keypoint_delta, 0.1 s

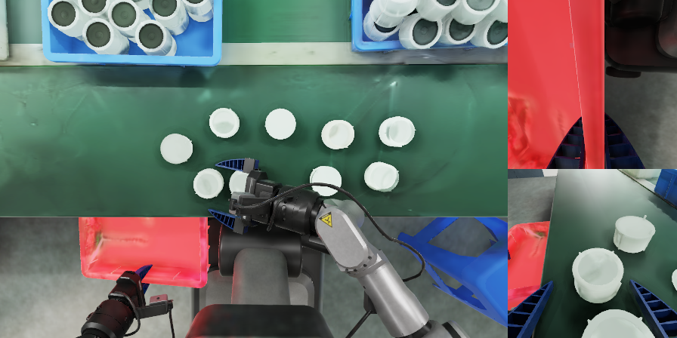R -84 718 -112, -87 47 14, 16 0 99, 102. L -300 854 -368, 18 94 27, 6 27 -96, 17. Camera 732, 0 100 -9, 100 0 0

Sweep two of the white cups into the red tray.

R451502504518497459472497462 L500500500499495516501504483
